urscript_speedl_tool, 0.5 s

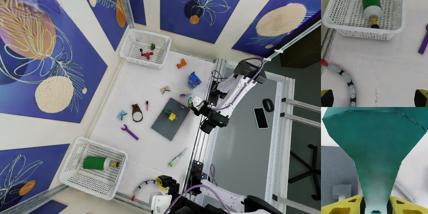R 190 722 202, -57 55 61, 61 -21 76, 17. L -22 557 -228, -76 64 13, 17 0 99, 70. Camera 847, -1 97 23, 100 1 0

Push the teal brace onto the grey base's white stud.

speedl(in_tool([-0.060, -0.026, -0.006, 0.20, 0.09, 0.12]), a=5) # right
rq_move(255) # right
speedl(in_tool([0.000, 0.000, 0.000, 0.00, 0.00, 0.00]), a=5) # left
rq_move(63) # left
